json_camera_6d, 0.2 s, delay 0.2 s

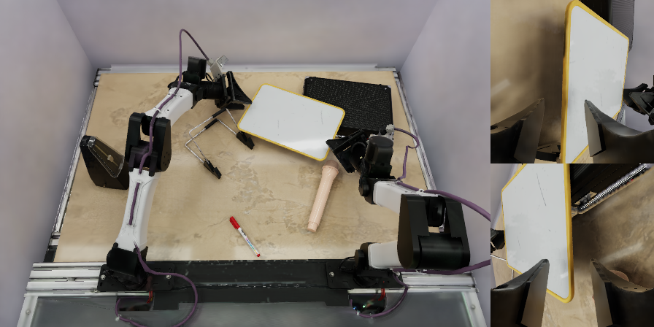R 273 -47 1021, -17 -53 83, 60 61 52, 46. L -5 -202 1124, 86 -4 50, 48 -22 -85, 46. Camera 959, 0 -48 -88
{"right": {"position": [0.273, -0.047, 1.021], "rotation": [0.785, -0.581, -0.216, 0.597, 0.614, 0.517], "gripper": 0.046}, "left": {"position": [-0.005, -0.202, 1.124], "rotation": [-0.151, -0.973, 0.172, 0.482, -0.225, -0.847], "gripper": 0.046}}

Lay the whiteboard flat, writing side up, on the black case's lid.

{"right": {"position": [0.273, -0.056, 1.016], "rotation": [0.785, -0.572, -0.237, 0.596, 0.595, 0.539], "gripper": 0.046}, "left": {"position": [-0.007, -0.202, 1.121], "rotation": [-0.134, -0.979, 0.156, 0.444, -0.201, -0.873], "gripper": 0.046}}
